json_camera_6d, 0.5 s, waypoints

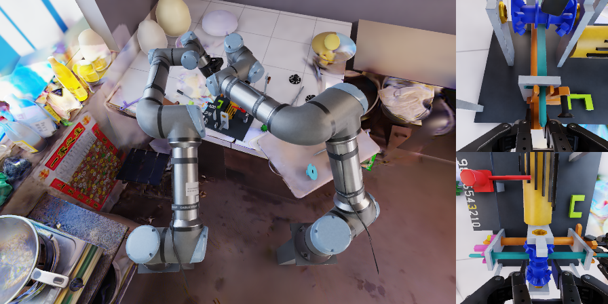R 60 -335 1224, 13 25 96, -91 -36 22, 40. L -42 -346 1336, 46 57 68, -42 81 -40, 18. Camera 1068, -2 -47 -89
{"right": {"position": [0.060, -0.335, 1.224], "rotation": [-0.405, 0.896, -0.182, -0.905, -0.365, 0.217], "gripper": 0.040}, "left": {"position": [-0.042, -0.346, 1.336], "rotation": [0.785, 0.104, -0.611, -0.420, 0.813, -0.402], "gripper": 0.018}}

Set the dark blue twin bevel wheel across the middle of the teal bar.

{"right": {"position": [0.054, -0.347, 1.182], "rotation": [-0.406, 0.896, -0.179, -0.905, -0.367, 0.214], "gripper": 0.040}, "left": {"position": [-0.042, -0.346, 1.336], "rotation": [0.784, 0.103, -0.612, -0.421, 0.813, -0.402], "gripper": 0.000}}
